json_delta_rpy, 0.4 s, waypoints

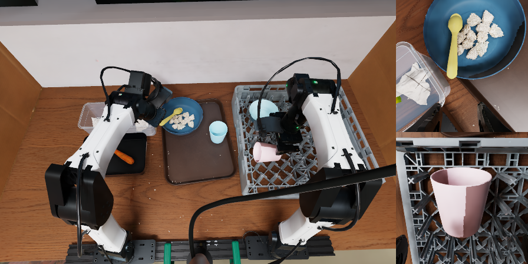R 312 -264 211, -1 12 -99, 100 -1 -2, 91. L 438 141 201, 45 -18 -87, -58 -80 -14, 28. Camera -13 2 849, 50 -1 -87, -3 -100 -1

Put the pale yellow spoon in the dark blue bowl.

{"left": {"position": {"x": 0.4, "y": 1.9, "z": -12.2}, "rotation": {"roll": 0.0, "pitch": 1.5, "yaw": 0.0}}}
